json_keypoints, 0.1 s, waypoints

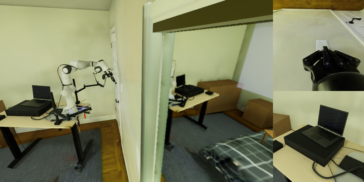R -678 30 470, -48 -14 -87, 29 -96 0, 0. Camera -1005 1660 999, 3 -93 -37, -100 -3 0
{"arm": {"points": [-621.4, 46.8, 574.5, -681.3, 39.1, 470.4, -675.5, 20.0, 470.4]}}

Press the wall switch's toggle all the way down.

{"arm": {"points": [-639.0, 43.2, 557.9, -699.6, 35.5, 454.2, -693.8, 16.2, 454.2]}}
